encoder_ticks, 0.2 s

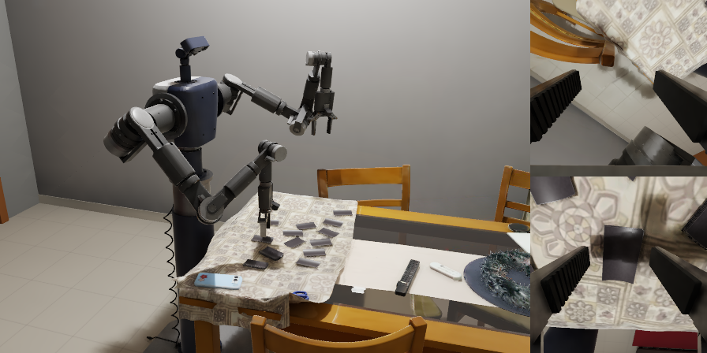R joints -48 86 45 -97 37 122 49, 379 -120 42, 0 1 -100, 14 -99 -1, 64. L joints -151 -78 116 -104 -65 148 -20, 462 382 309, -5 -1 -100, -67 -74 4, 75. Camera 950 -1673 869, -32 88 -34, 94 35 0
1505,3027,2561,940,2471,3435,2605,64,325,1156,3363,865,1313,3732,1820,75

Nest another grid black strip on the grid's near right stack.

1528,3035,2560,995,2475,3413,2500,65,325,1156,3363,865,1313,3732,1820,75
